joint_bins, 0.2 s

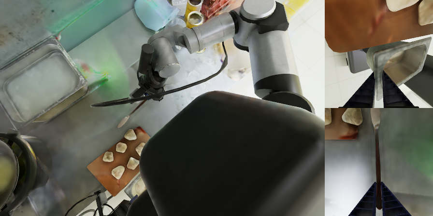R joints -72 -61 70 -112 -86 63 -116, 332 -78 60, -1 38 -92, 100 5 1, 12. L joints -10 107 -80 -134 148 7 135, 48 245 -8, 4 -55 -83, 6 -83 56, 15. Camera 138 6 784, 16 -14 -98, -67 -75 0

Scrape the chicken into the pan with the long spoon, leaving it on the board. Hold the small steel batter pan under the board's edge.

128 128 128 128 128 128 128 0 153 128 153 128 117 129 117 0
